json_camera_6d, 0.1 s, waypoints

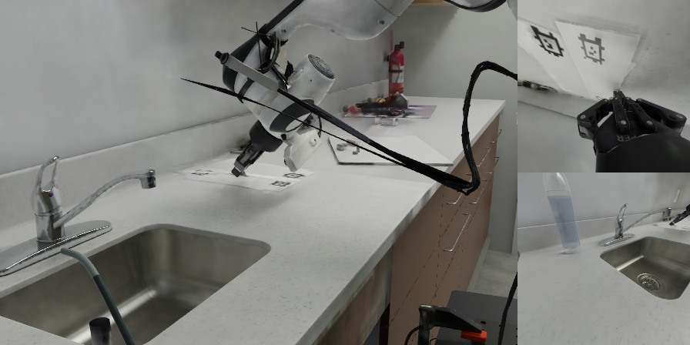R -47 -5 1267, -50 58 64, -46 46 -76, 8. Camera 336, -1 -97 -24
{"arm": {"position": [-0.047, -0.005, 1.267], "rotation": [0.737, 0.675, -0.040, -0.458, 0.455, -0.763], "gripper": 0.008}}

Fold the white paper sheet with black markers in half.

{"arm": {"position": [-0.045, -0.004, 1.263], "rotation": [0.741, 0.671, -0.041, -0.457, 0.458, -0.763], "gripper": 0.000}}
